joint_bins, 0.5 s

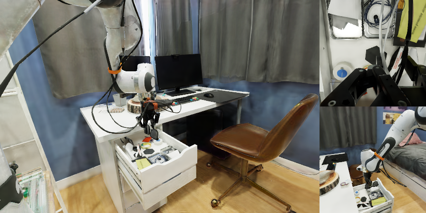R joints 4 40 23 -110 -25 144 -45, 544 273 15, -3 -1 -100, -100 3 3, 35. Camera 138 -388 369, 57 77 -28, 79 -61 -6

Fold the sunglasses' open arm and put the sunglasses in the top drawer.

130 149 115 131 119 147 128 63
